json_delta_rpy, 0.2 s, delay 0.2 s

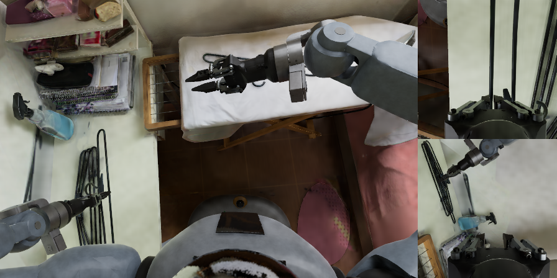R 404 106 324, -9 96 -26, 24 28 93, 31. L 158 444 13, 34 -23 -91, -20 93 -31, 8. Camera 143 0 869, 23 11 -97, 3 -99 -11

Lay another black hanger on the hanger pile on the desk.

{"left": {"position": {"x": -7.7, "y": 10.8, "z": 2.3}, "rotation": {"roll": 2.1, "pitch": 0.3, "yaw": -0.1}, "grip": 0.00}}
